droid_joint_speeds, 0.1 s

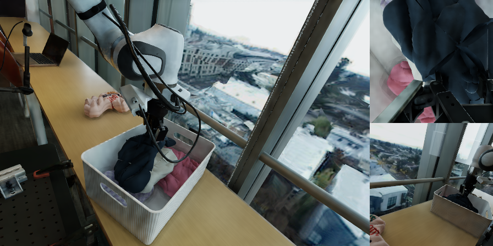R joints 4 18 -3 -121 2 139 7, 581 10 179, 1 1 -100, 12 99 1, 44. Camera 304 -414 552, 61 63 -49, 78 -58 22

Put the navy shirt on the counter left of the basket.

[0.01, -0.28, -0.01, 0.16, -0.03, -0.45, 0.02, 0.96]
